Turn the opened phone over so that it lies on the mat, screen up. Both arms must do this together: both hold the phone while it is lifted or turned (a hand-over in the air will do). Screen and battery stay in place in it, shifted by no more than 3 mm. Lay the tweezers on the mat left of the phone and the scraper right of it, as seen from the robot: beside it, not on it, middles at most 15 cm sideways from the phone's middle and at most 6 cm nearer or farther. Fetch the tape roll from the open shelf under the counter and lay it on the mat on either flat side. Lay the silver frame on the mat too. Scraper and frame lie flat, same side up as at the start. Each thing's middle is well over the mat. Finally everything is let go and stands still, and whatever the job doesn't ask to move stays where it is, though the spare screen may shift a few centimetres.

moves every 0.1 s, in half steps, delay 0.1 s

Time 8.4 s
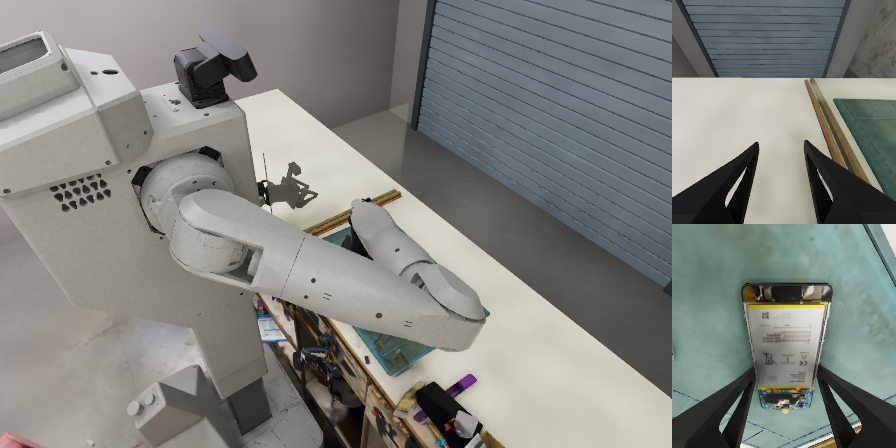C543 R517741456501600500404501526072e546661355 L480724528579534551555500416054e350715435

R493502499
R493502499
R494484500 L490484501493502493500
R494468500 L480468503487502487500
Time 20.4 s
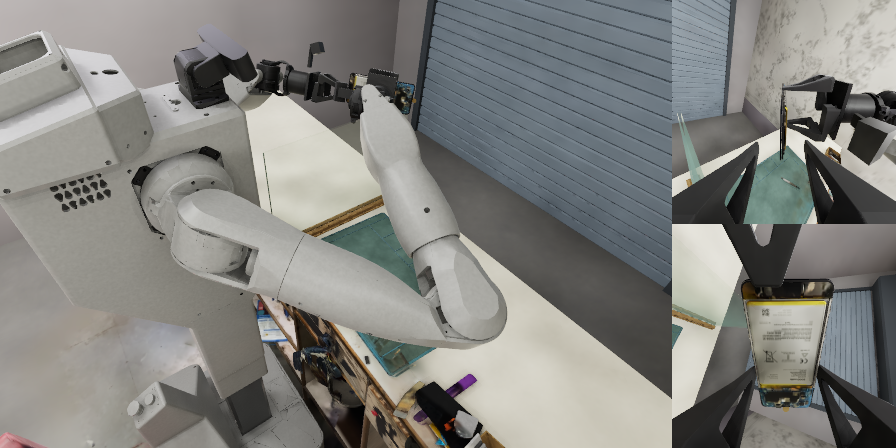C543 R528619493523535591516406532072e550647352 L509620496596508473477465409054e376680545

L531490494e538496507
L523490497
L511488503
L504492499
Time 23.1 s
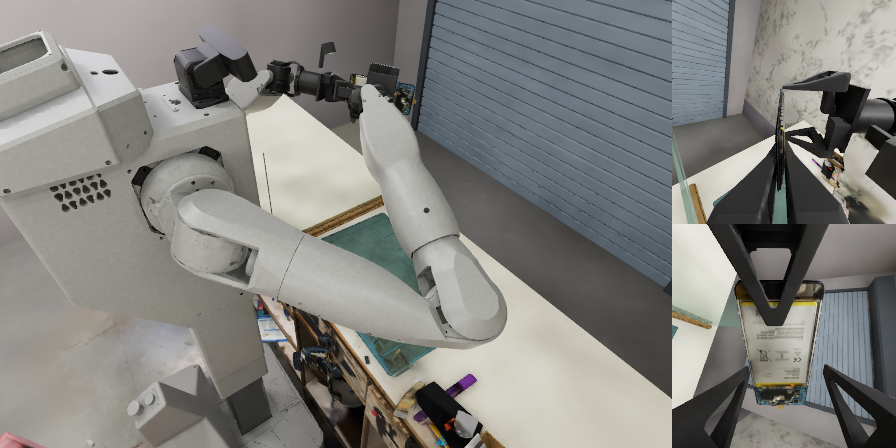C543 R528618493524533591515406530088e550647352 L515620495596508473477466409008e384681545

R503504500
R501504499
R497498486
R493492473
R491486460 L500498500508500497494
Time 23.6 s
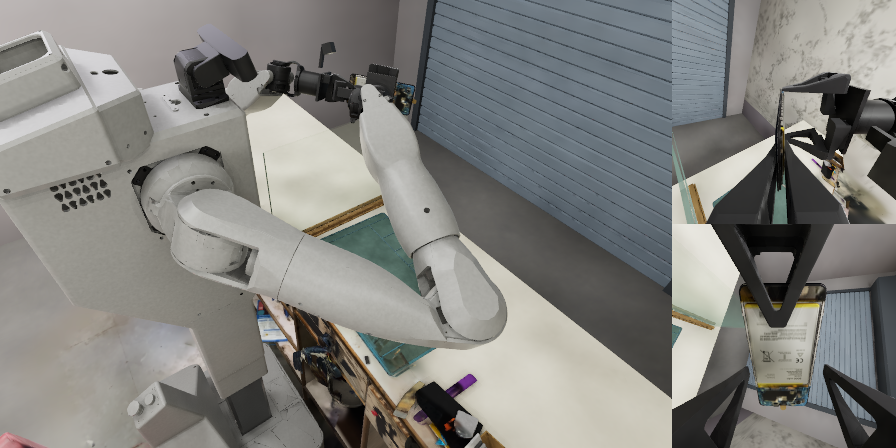C543 R527618492523534591515406531088e550647351 L515620495596507473477466409008e384681545

R494486458 L500498500520500494494
R496494467 L500500503535502490494
R496498476 L500500503549502487494e475450531
R499500487 L500500506565502483494e469432540
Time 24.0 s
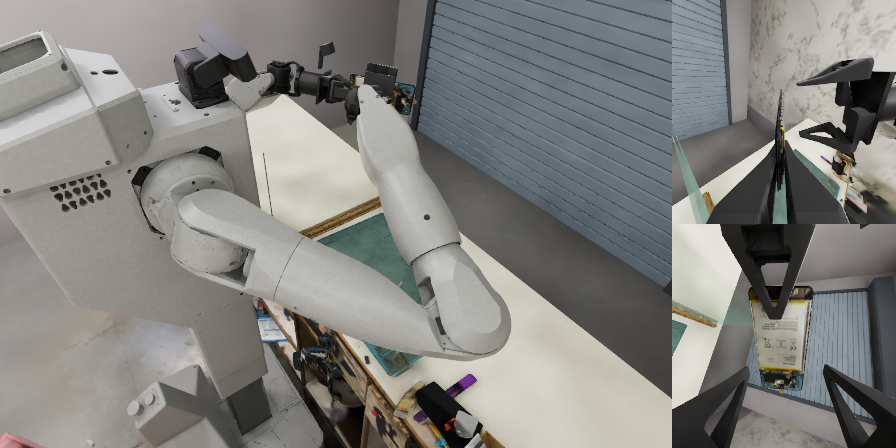C543 R526614485523533591515406531088e550645345 L515620494596507472473483405008e382678547

R499504493 L499496507575502478494
L499490510580502476494
L499490510556500483494
Re497512503 L499488507558502481494
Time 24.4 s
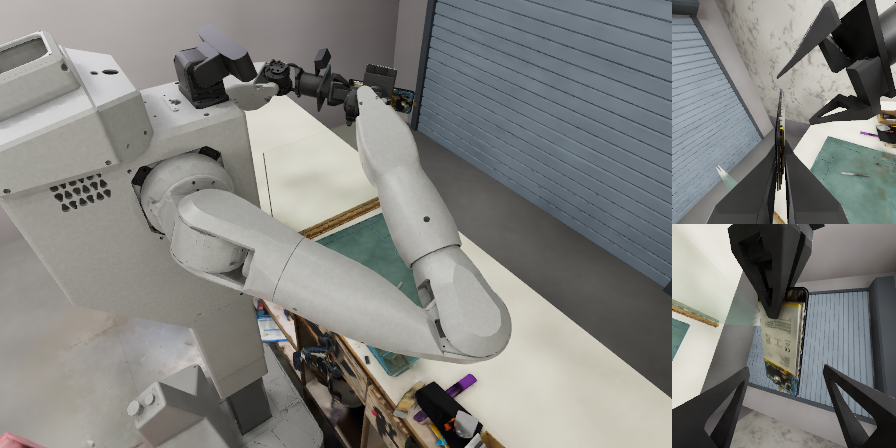C543 R526615484523534591515406531088e549645344 L515621495596508473472534410008e377665554

Re497512503 L500490506547502484494
L500494503556504483494
R497502503 L500488508547500484494
L500490506558502481494
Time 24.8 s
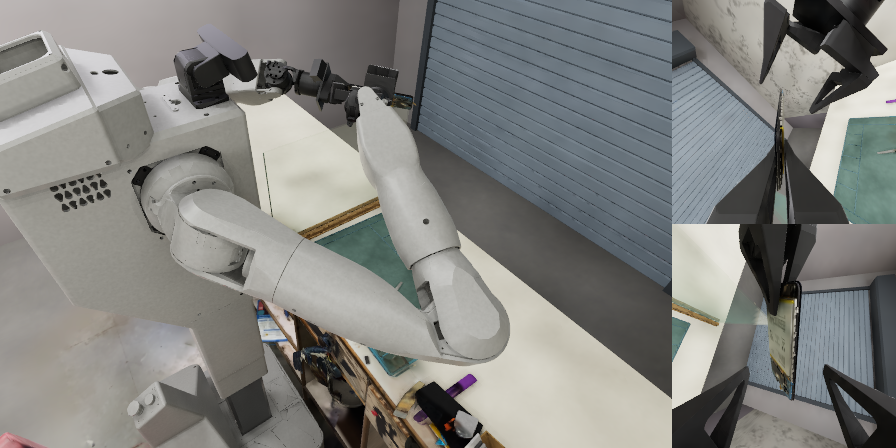C543 R526615483524534591516406531088e549646344 L515621495596508473474566430008e374657557

L500490506547502484494e494480506
L500490503558504481494e493478507
L501490504545502483494
L499496501558504481494
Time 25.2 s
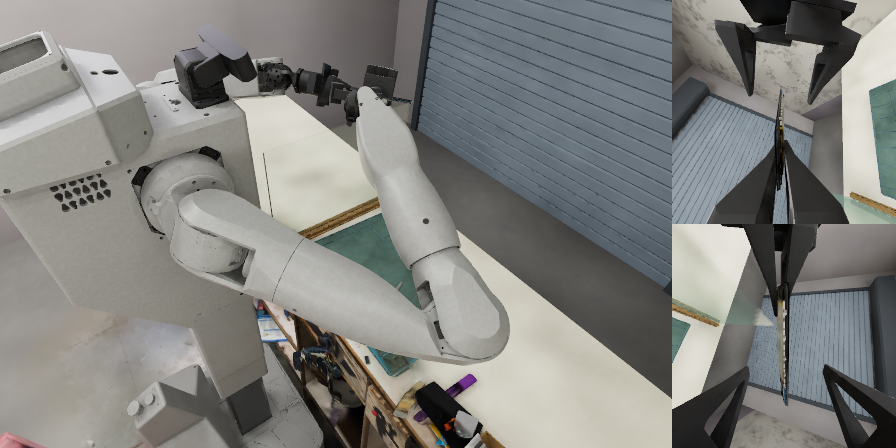C543 R526615484523534591516406531088e549646344 L515620495596508473481590460008e373652559

L499490504547502484494
L500488506562502480494
L501488504573504474494
L500492503558504481494
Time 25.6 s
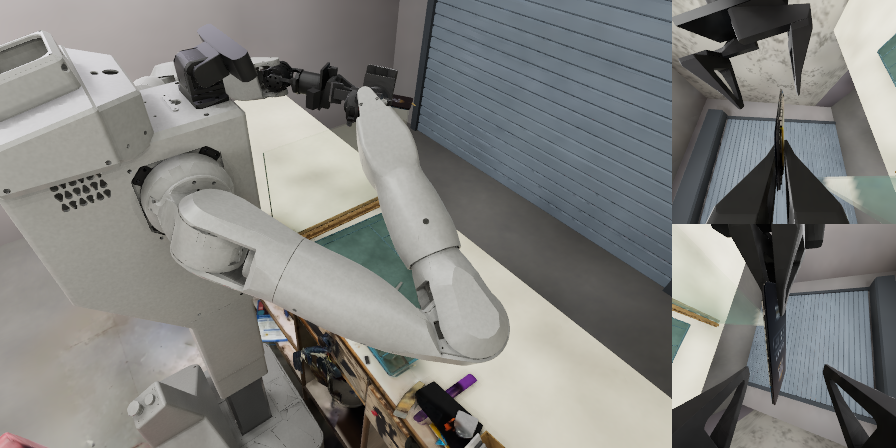C543 R526615484523534591516406531088e549646344 L515620495596508473492600500008e372648560

L499490504555502481494
L500488503569504476494
L500494500573506477494
L500492503569504478494
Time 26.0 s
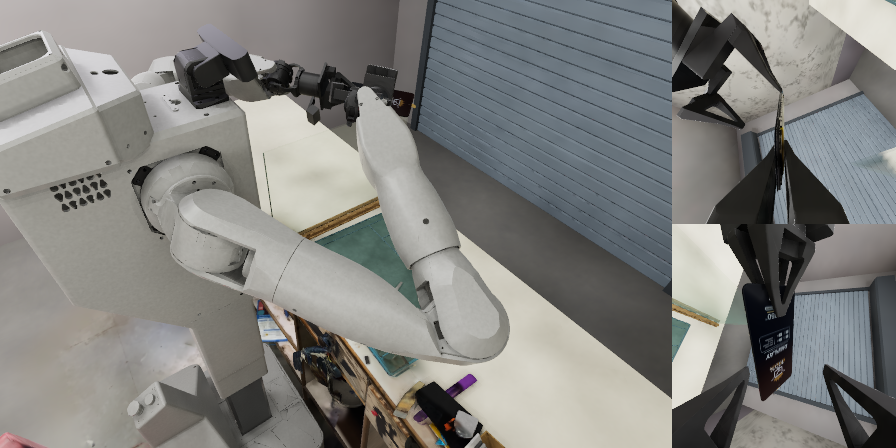C543 R526615484523534591516406531088e549646344 L515620495596508473506589546008e371644561

L500488506561504478494e499498501
L500492503555504481494e500500500
Re499510504 L501496501545504486494
Re499512504 L501504499538504490494
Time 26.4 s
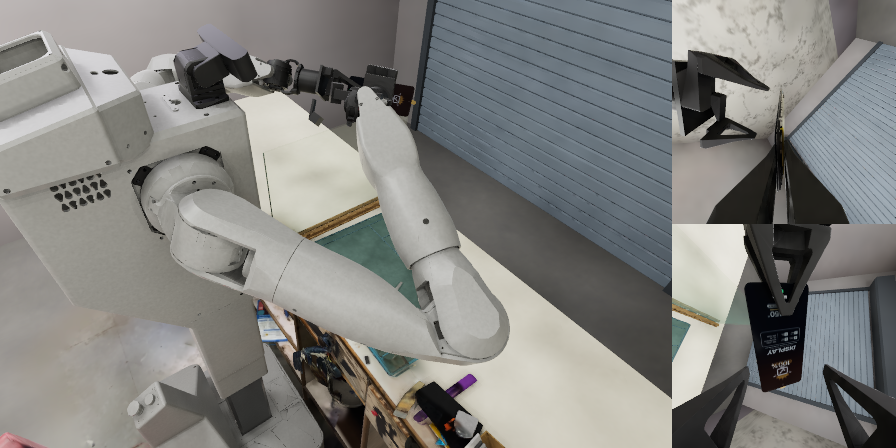C543 R526615483523534591515406531088e549646344 L515619495596507473518559579008e371643561

L500494500531502489494
L499486501527502487494
L499494499520502491494
L499496499514502494494
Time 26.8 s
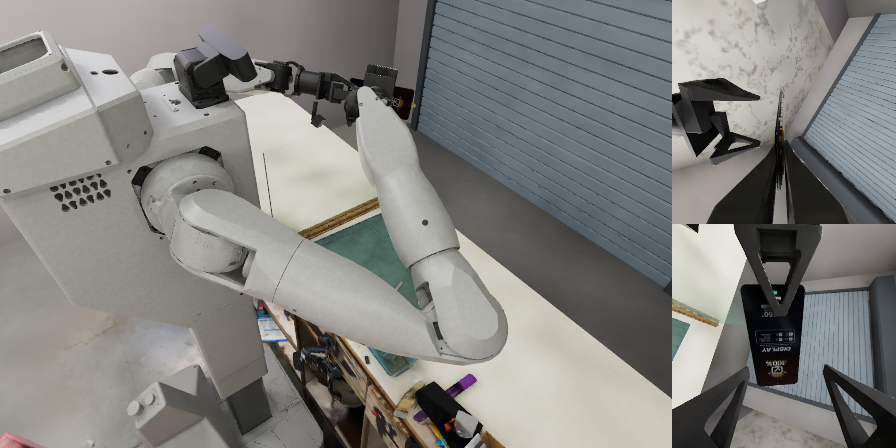C543 R526615484523534591515406531088e549647345 L515619495596507473522539589008e371642561

L500496500507502496494
L500494500
L500496500
hold
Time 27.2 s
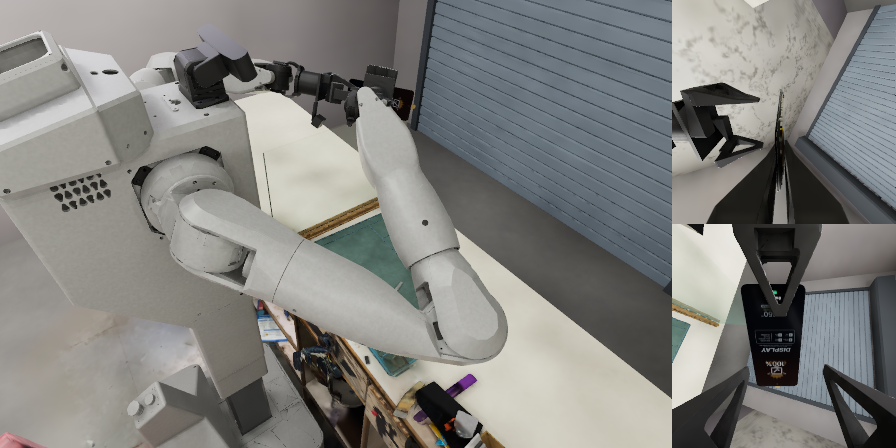C543 R526615484523534591516406531088e549648345 L515619495596507473523535591008e371642561

L500496500
L500496500
hold
hold
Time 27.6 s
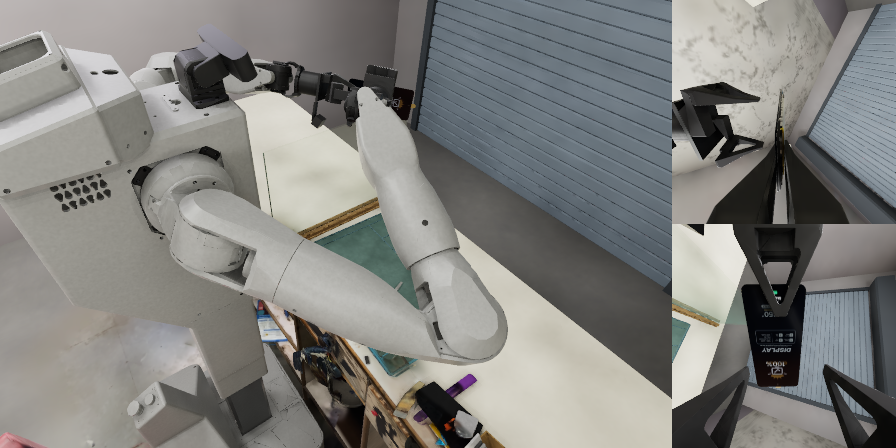C543 R526615484523534591516406531088e549648345 L515619495596507473523535591007e371642561

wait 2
R501514510
R504528521500502500500
R507536532
R507536538
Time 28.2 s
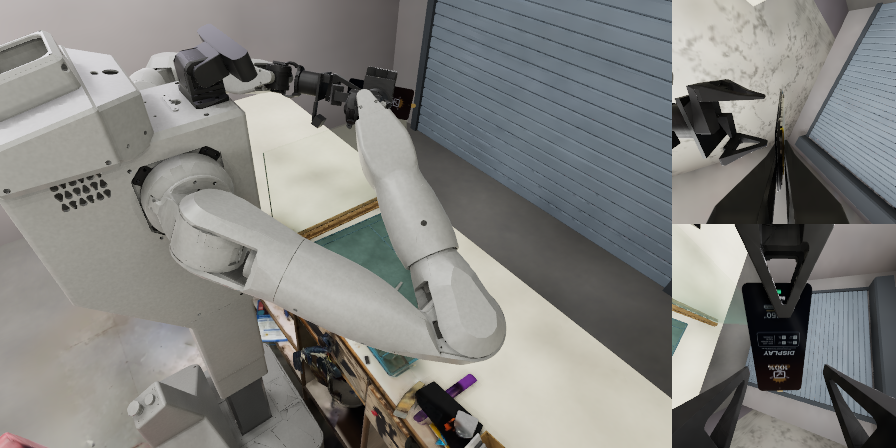C543 R527618486524534591515406531088e549649346 L515619495596507473524535591007e371642561

R509520534
R507510527
R503504514
R503500506
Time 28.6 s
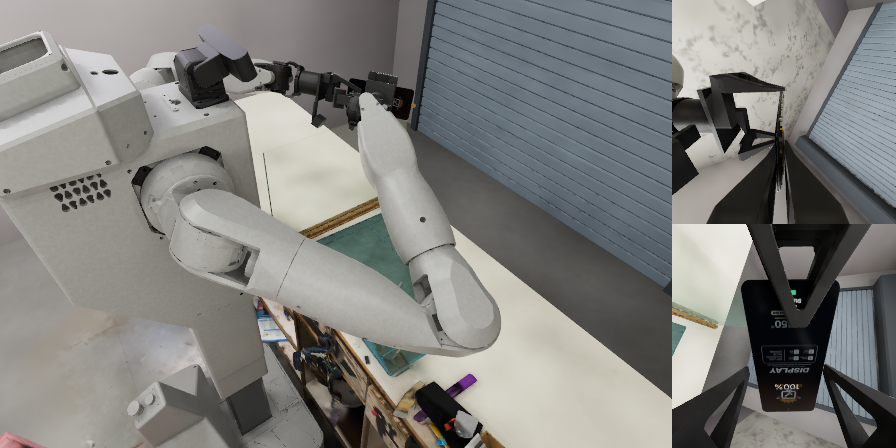C543 R528622492524534591516406531088e549652351 L515619495596507473524535591007e371642561

hold
hold
R503498500500502500460
R500498500500502500460
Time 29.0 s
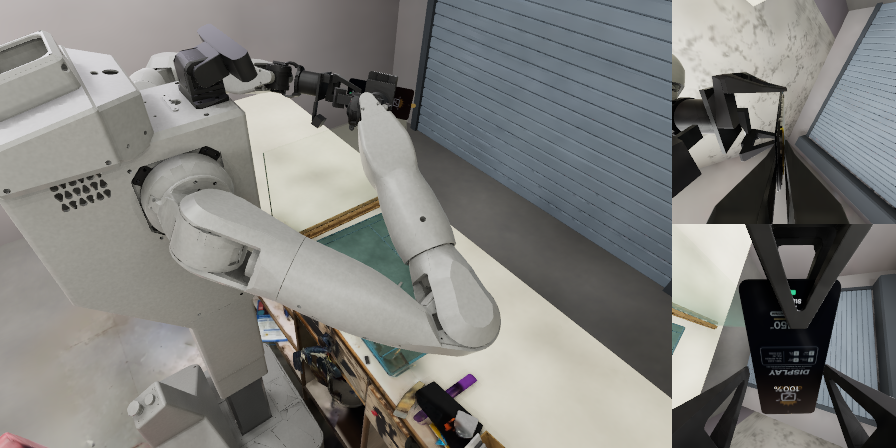C543 R528622492524534591516406531082e549652351 L515619495596507473524535591007e371642561

R500500500499502501460
R500502500499500501460
R500502500499500501460
R500502500500500500460
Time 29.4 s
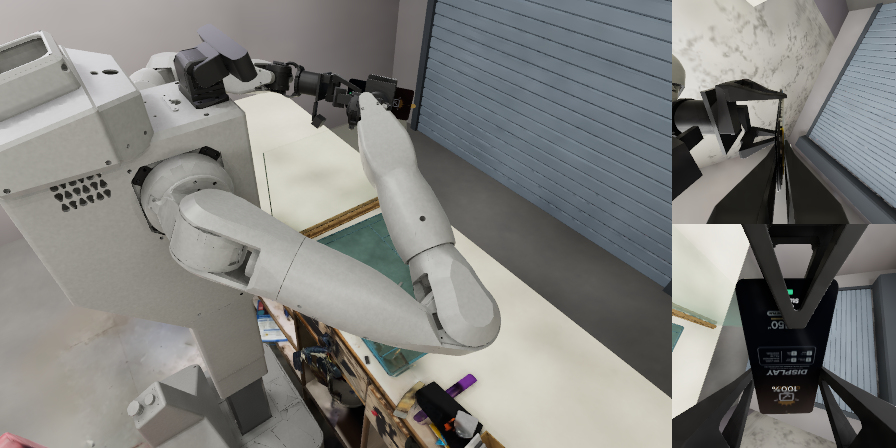C543 R528622492524534591516406531072e549652351 L515619495596507472524535591007e371642561

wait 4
L500498500500500500534
L500500500500500500534
L500500500500500500527
R503488500 L500510497500500503507
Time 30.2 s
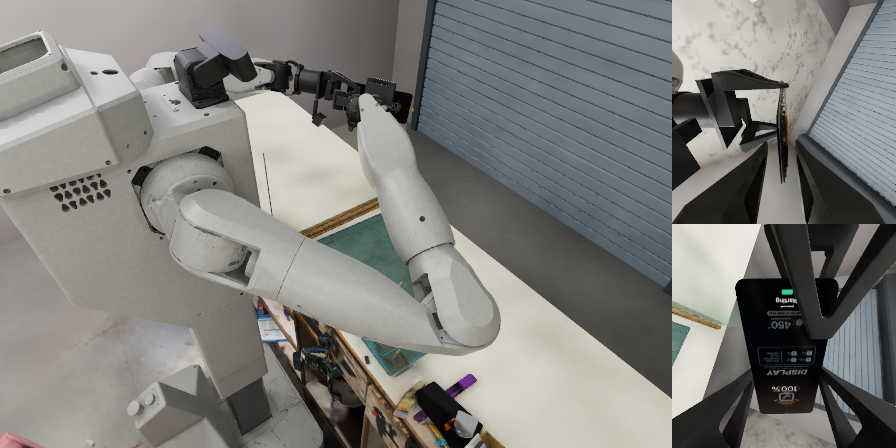C543 R527624492523536590517407533072e549652351 L515618495596505473524534591036e371641561

R503488500 L499508499
R503494500 L500508500
L500506500
L482498504
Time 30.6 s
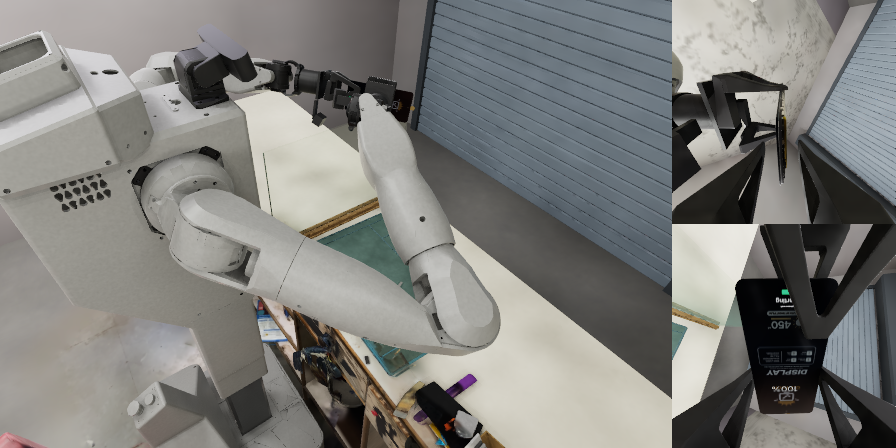C543 R528623492524535591516407532072e549652351 L515618495596505473523534591040e370641561

L463490509
R508498497 L434480522
R517500494 L415474529
R527510490497500500490 L393482543501496504500e340404454
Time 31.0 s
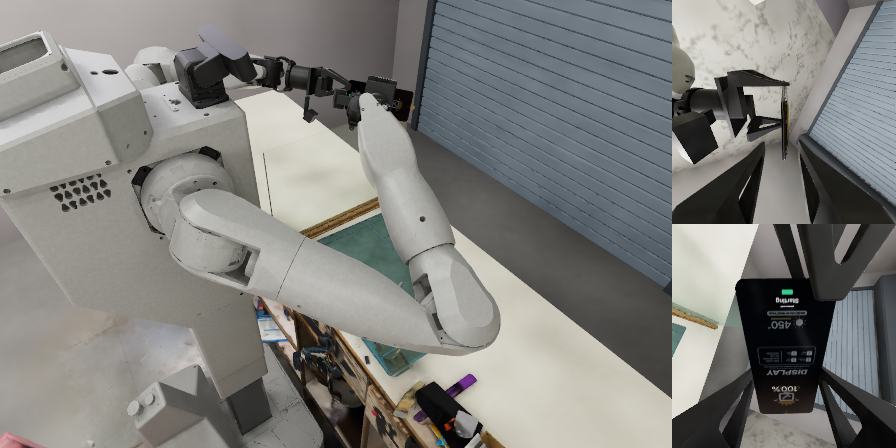C543 R528622492524534591516406531072e549652351 L508616497596506472524534591040e361636560

R532520484493498501490 L376488554503494506500e310376427
R527536481490496501490 L355500573504490510500e280346389
R518542479486494500490 L332510590504486513500e256320346
R508558475482490499490 L308522606506482517500e240298299
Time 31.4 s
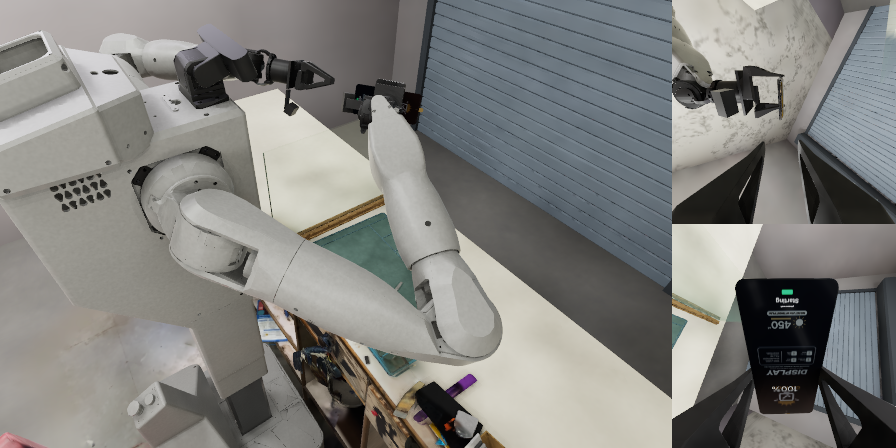C543 R533625490522537590514407535072e548651346 L496614502596508473523534591040e342625554

R506566472479488499490 L286534620504480521500e233282252
R505576466475488497490 L262546633507476524500e234274211
R504586462470486496490 L238558646506474528500e242270177
R503586460470484496490e486506466 L218576654509470531500e258268150
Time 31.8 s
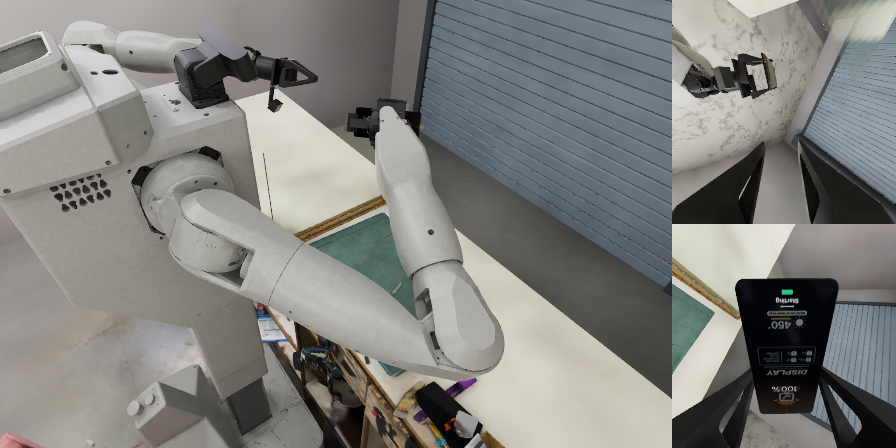C543 R533638484515550585507414550072e546650339 L485617509596512476519533592040e326613545

R505586460470484496490e486510469 L197594661509466534500e278270133
R505588463472484497490 L178618666510462538500e302272129
R503590460472484497490 L163640670510460541500e327278129
R503588460470484496490 L153666671513458544500e353286143
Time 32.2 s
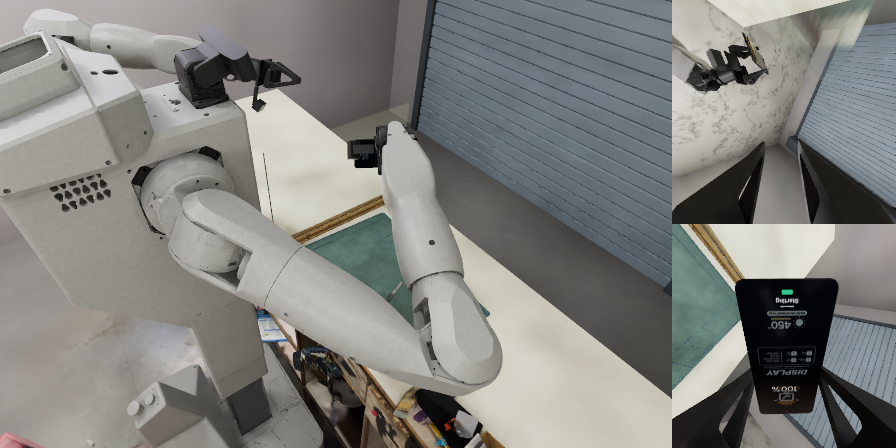C543 R533654477507566575497425566072e544651334 L473622518597517481513533593040e313602531

R503586460470484496490 L142690671514454548500e380298164
R500554477482492499490 L168674653513458544500e401322194
R498552479483492497490 L166696650514456548500e424334225
R497568472477486497490 L167714646514456551500e445350263
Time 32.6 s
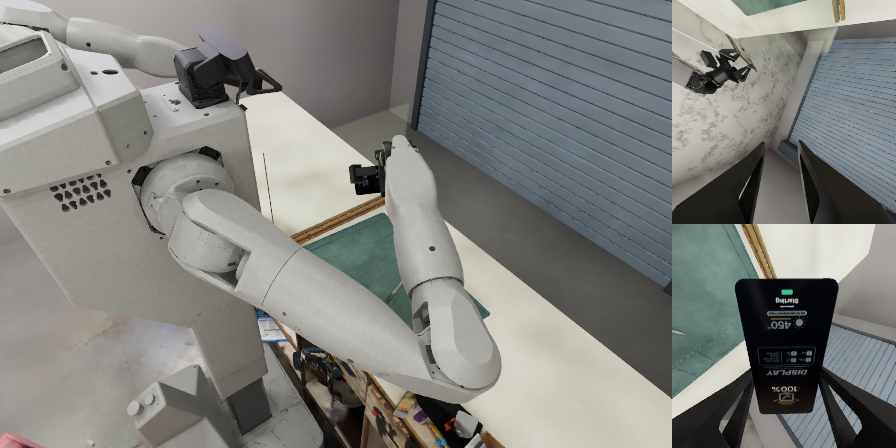C543 R533668471503577564488437577072e543651331 L459632527596524487504532594040e303590515

R493586465472482497490 L170732643514454551500e467368306
R494588466470484496490e493524504 L180742633514454551500e484388354
R491584469473486496490e493530510 L201742617513456549500e501410408
R484588473473484499490 L242724596512462545500e517436466
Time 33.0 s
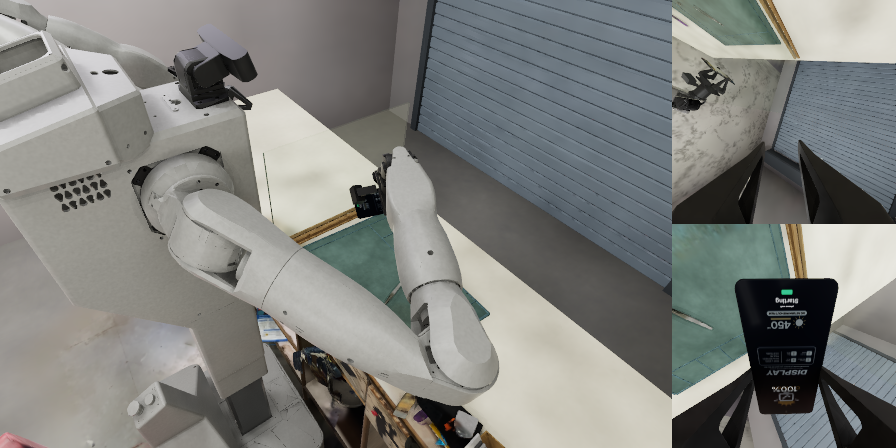C543 R534682464500587549477453585072e543653331 L430656542592539503485527595040e299578499

R476592473473482499490 L307688567509472537500e528464522
R477590475472484497490 L377650542504482527500
R477586477475484497490 L434620527503490517500
R476584479475484497490 L449618523501490513500e540524599
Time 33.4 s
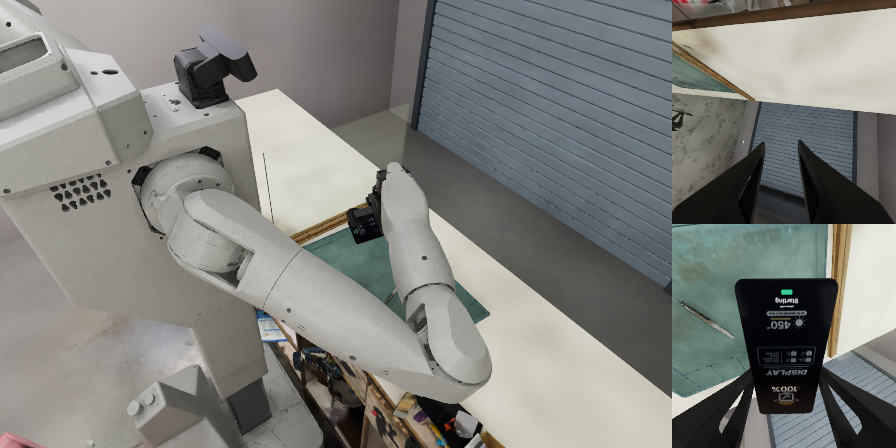C543 R530700459498595532466470589072e542658334 L394691555578559523462515591040e303572500

R474582477476486499490 L449624520503488514500e554526613
R473582479476486499490 L441640520503488517500e563538624
R473578482477486497490 L436666513502486518500e561568631
R476572482477486497490 L442678505500488517500e559596628
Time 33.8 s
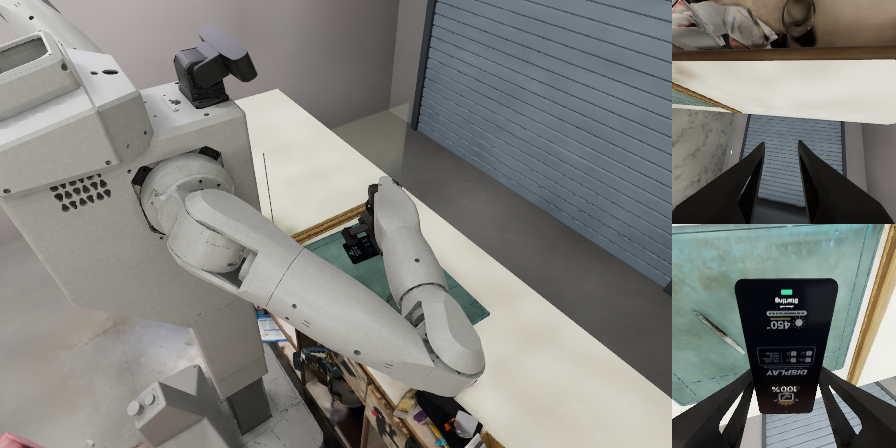C543 R527716455499599516456485589072e541662338 L387709560572563531454509588040e309577515

R477564486482488499490 L450684496500488517500e557616621
R482560487484490499490 L453690496501488516500e557634613
R484556487487492499490 L467698499501490516500e556654603
R486552489489494500490 L480704506501490516500e553672592
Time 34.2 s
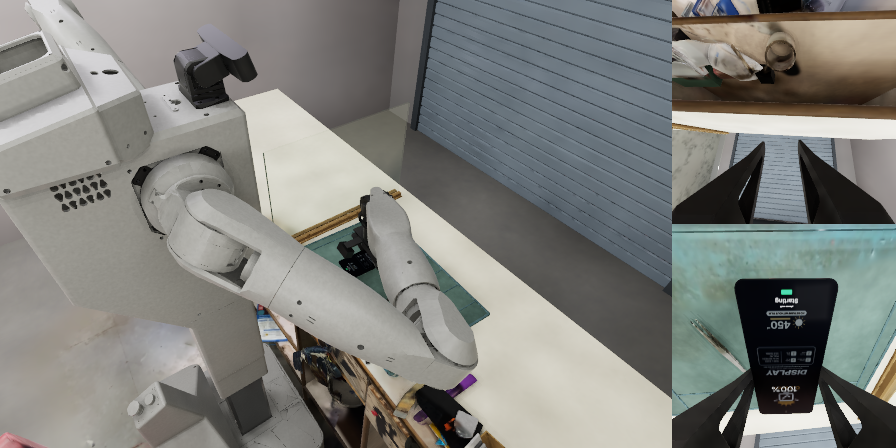C543 R524728452500600505449496586072e540667342 L380732562564568536448504585040e316591531

R489546492493498501490 L506698514500492511500e550678575
R491542494 L526692520500492508500e546680559
R494536494 L541674527500494506500e541670544
R494532494e501500507 L554654531500496503500e537656531
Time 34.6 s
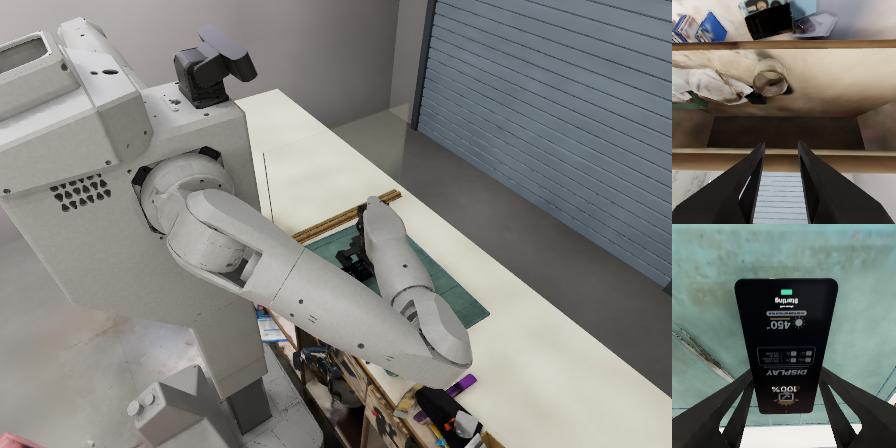C543 R523736452500600502448499585072e539670344 L380754565560570538446500584040e322610541

R493524496e504496507 L555628527e531632520
R497514497 L550602524e526606511
R501506501 L537568514e517572506
R500508500 L524536510
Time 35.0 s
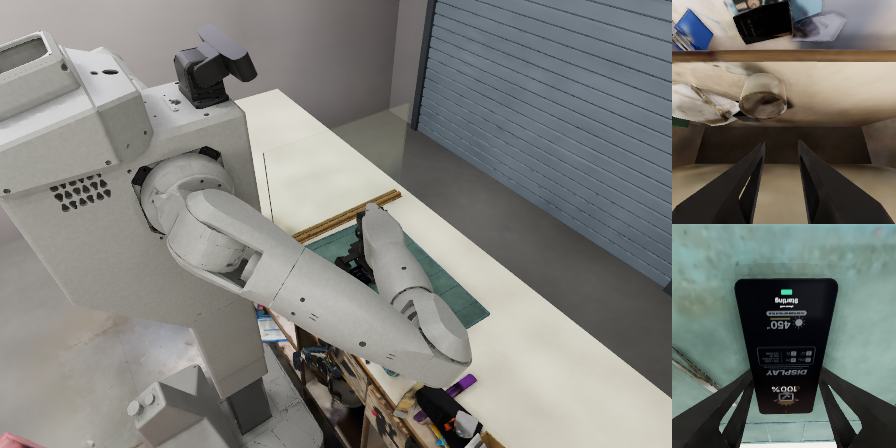C543 R522740451500600501447499585072e539670344 L388774570559571539445500583040e326629545

R497506500 L509510508
R494506497 L501502510
R493504496 L501498504
R496504496 L501498504
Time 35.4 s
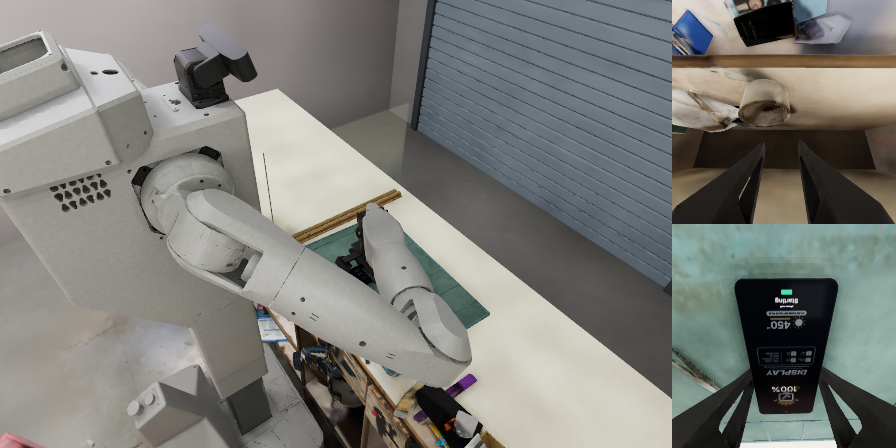C543 R523741451500600501448499585072e539670344 L390777570558571539445500583040e328634545

R496504496 L503500503
R496504496
R496504496
R497502497
hold
R499500499497500500519
R499502499497500500519
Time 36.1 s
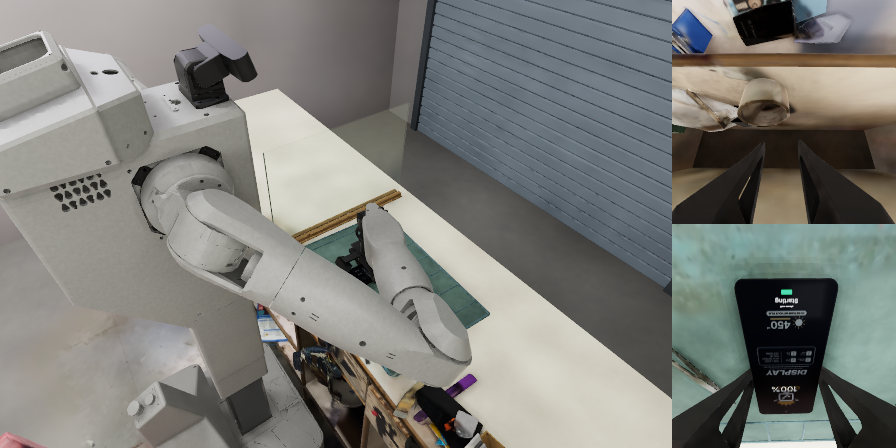C543 R523741451500600501448499585072e539670344 L390777571558571539445500583040e328634545

R499500501500498500517
hold
hold
hold
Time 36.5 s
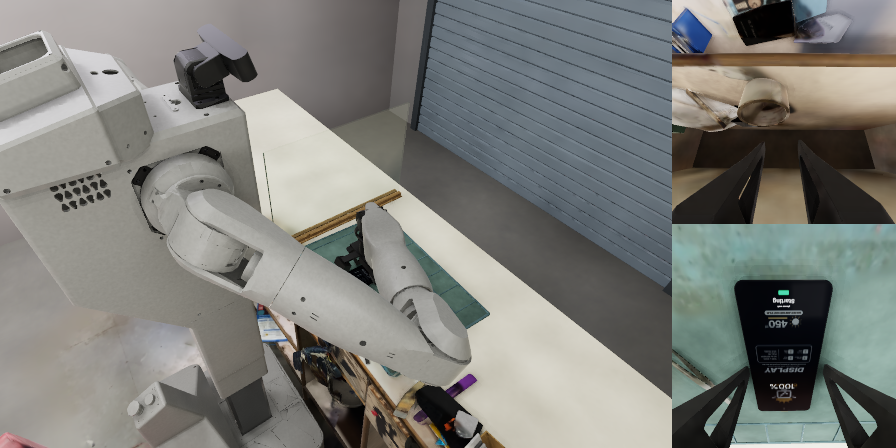C543 R522741451500600500447500585088e539670345 L390777571558571539445500583040e328634545

hold
R501482499 L510510510
R500464500 L520518520
R500438500 L537534534501500496500
R506420503 L551544537
R507424501 L548552534
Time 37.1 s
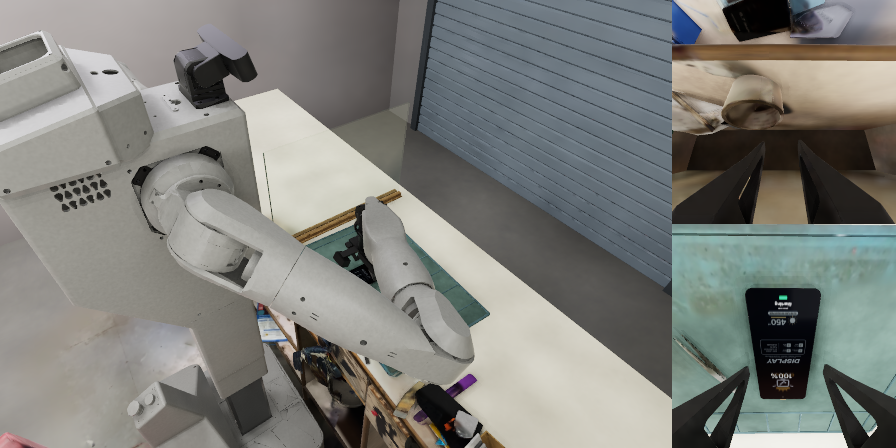C543 R521734451499600499447500584088e541668345 L394780577559570540444499583040e330638545

R506436503 L545550525500500497500
R501458499e518464501 L534544517
R501470499e517464500 L524542510
R506480500 L517532503
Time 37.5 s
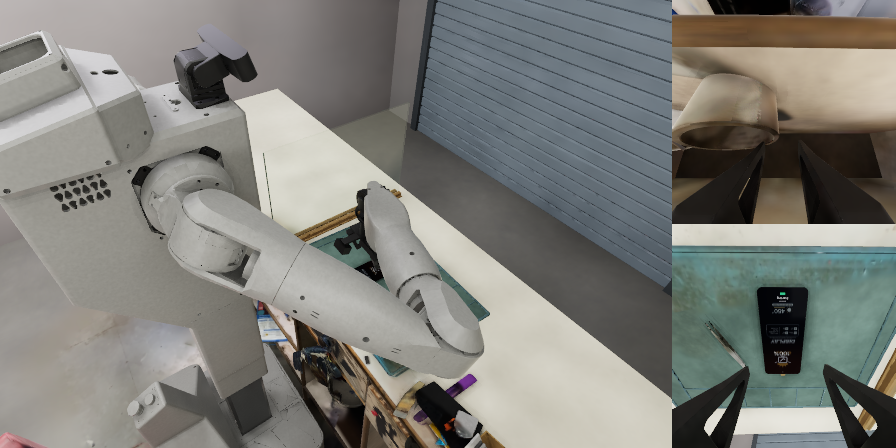C543 R521723451499600500447500584088e543663345 L401789583559569541444500583040e334649545

R508486503 L514524503
R501496499 L508512500
Re506488500 L503506500
Re504490501 L503502497
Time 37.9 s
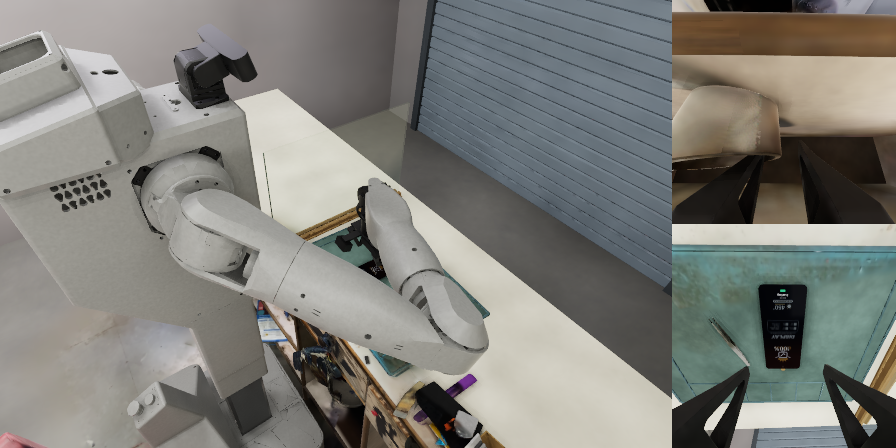C543 R522721451500600500447500585088e544660345 L403793583560569540444500583040e336653545

R501496501
R503496503
hold
hold
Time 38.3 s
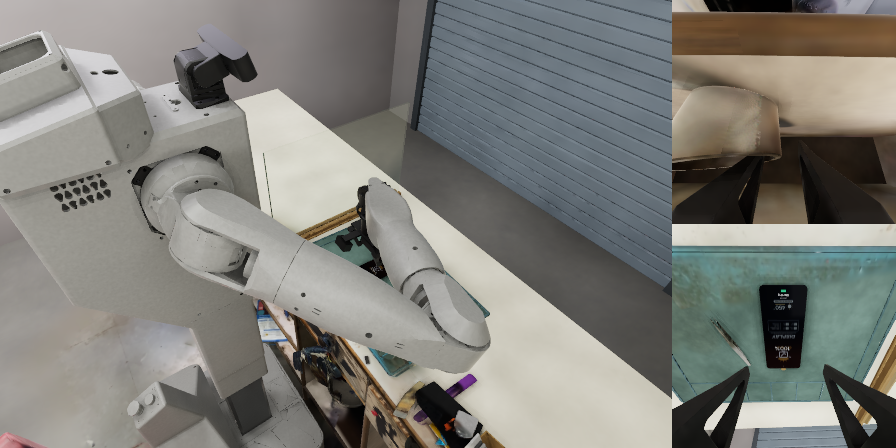C543 R522721451500600500447500585088e545659345 L403793583560569540444500583040e336654545

hold
hold
hold
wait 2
R500500500500502500460 L499500499500500500461
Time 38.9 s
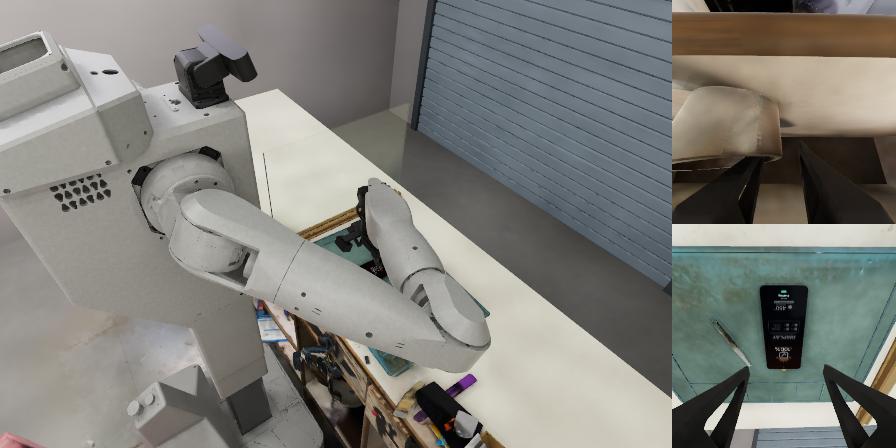C543 R522721451500600500447500585088e545659345 L403793583560569540444500583040e336654545

R500500500500502500460 L499500499500500500461
R500500500500500500460 L499500501500500500475
R500500500500500500477 L497500500500500500491
R500500500500500500493 L499500499500500500491
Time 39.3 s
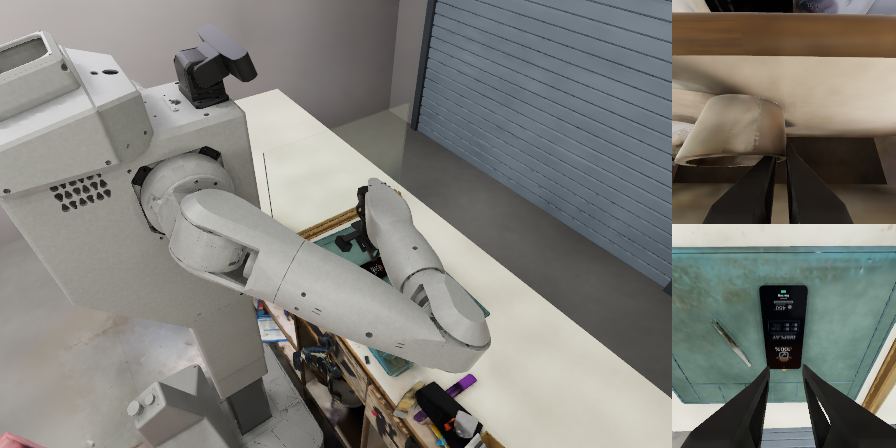C543 R522721451500600500447500585036e545659345 L403793583560570540444500583011e336654545

L500500500500500500491
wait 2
R499496501503498500500 L491486494
R497492503506496497500 L483470489
R497486506508494497500 L460462475
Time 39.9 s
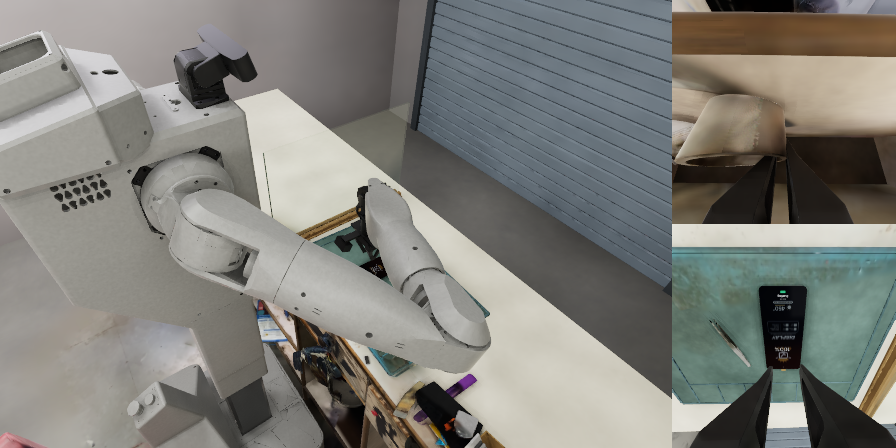C543 R522721451500600501447499585032e545659345 L403792582560569540444501583011e335652545

R496480507511492497500 L436462471
R497474508514490494500e503478483 L402464448
R497470508517488494500e503478480 L388462431
R499462513520486491500 L388454428
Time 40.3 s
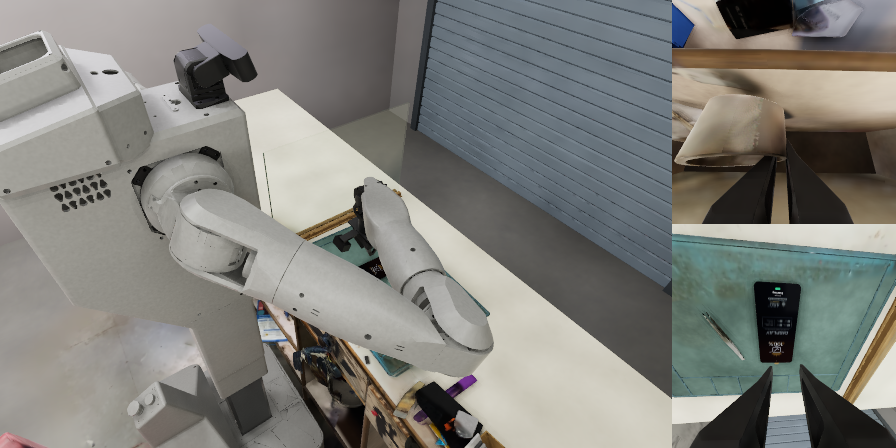C543 R521717453502599510442493581032e545657342 L392785575560569540444501583011e330643545

R499460513523486491500 L391448434
R492460511524484493500 L416430445500504503491
R493456513525482491500 L438416455499506507491
R493454513525480489500 L467388470497510508491
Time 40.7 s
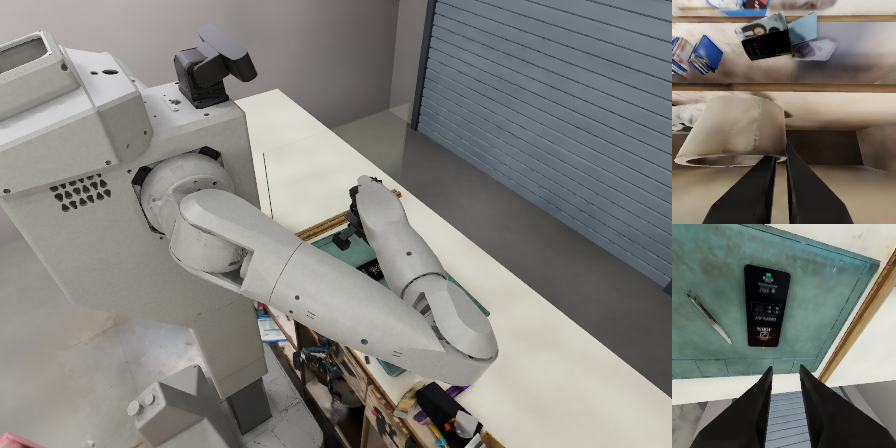C543 R520709457505596527432483572032e544654337 L373775561559571538445501584011e325628544

R490452513525480489500 L487368485497510508491
R490452513525480491500 L501354490497514511491e511338494
R490452513525480491500 L511340486496516513491e523322486
R493452513524480490500 L520332477496520516491e531312477
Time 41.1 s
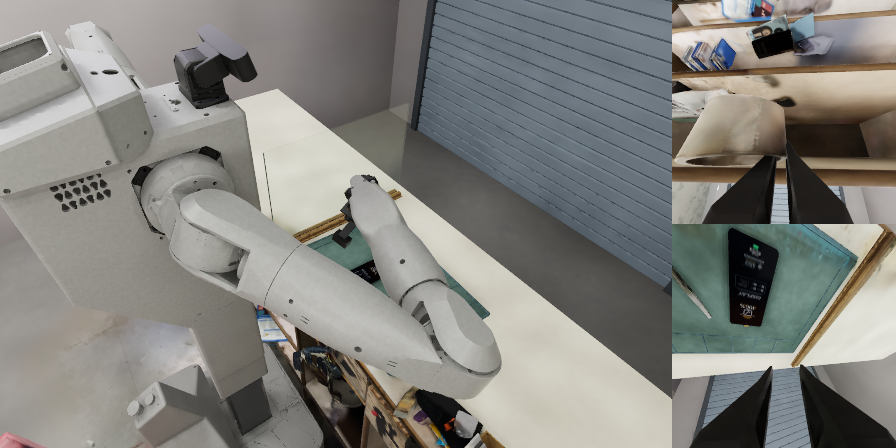C543 R518699460506589546421476557032e543651331 L373754558559573534450500587011e324607543

R490450513523480489500 L522326466496522518491e537302463
R489450514523480489500 L545322466499524516491e544306456
R493470507513488493500e491504483 L549350476503522511491e539342460
R494470506513488493500e491504483 L558352473503524511491e546344453
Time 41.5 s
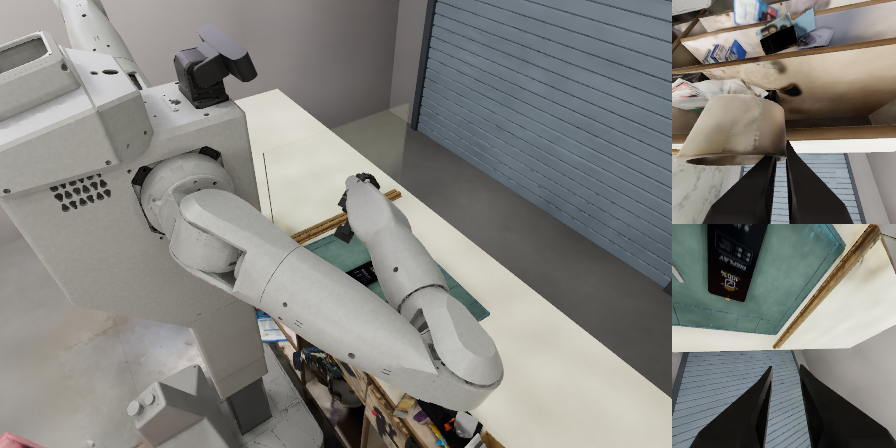C543 R516688464505580560413474541032e542648326 L376735555557578528457499590011e328585539

R492488503508490497500 L542386474501518510491e539378460
R489476506511486494500 L558384473504520510491e544382456
R496480504508492494500 L542420480506516506491e532418467
R494466509514488491500 L551420480506518506491e535422464
